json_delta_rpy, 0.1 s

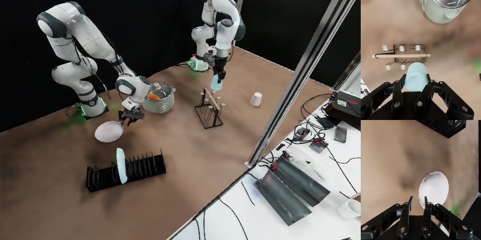R 312 -415 61, -17 -47 -87, -29 -82 50, 36. L 498 205 261, -1 0 -100, -94 34 1, 63. Camera 1164 -592 913, -56 41 -72, 59 80 0

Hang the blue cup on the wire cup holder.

{"left": {"position": {"x": -0.1, "y": -0.2, "z": -2.1}, "grip": 0.27}}
